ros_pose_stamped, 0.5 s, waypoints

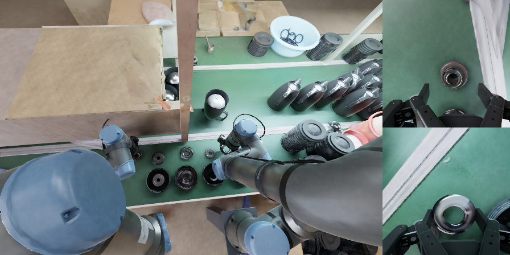R 379 -270 48, 0 0 -100, -71 -71 0, 73. L 393 237 53, 1 0 -100, 97 -25 1, 82. Camera 162 -2 896, 40 -9 -91, -10 -99 5
right_pose: {position: {x: 0.3790, y: -0.2698, z: 0.0482}, orientation: {x: -0.923, y: 0.384, z: 0.001, w: 0.001}}
right_gripper: {position: 0.0727}
left_pose: {position: {x: 0.3929, y: 0.2374, z: 0.0530}, orientation: {x: 0.792, y: 0.610, z: 0.003, w: 0.001}}
left_gripper: {position: 0.0816}

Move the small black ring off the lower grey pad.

right_pose: {position: {x: 0.3794, y: -0.2696, z: 0.0341}, orientation: {x: -0.923, y: 0.384, z: 0.001, w: 0.001}}
right_gripper: {position: 0.0325}
left_pose: {position: {x: 0.3945, y: 0.2378, z: 0.0335}, orientation: {x: 0.792, y: 0.610, z: 0.002, w: 0.001}}
left_gripper: {position: 0.0657}
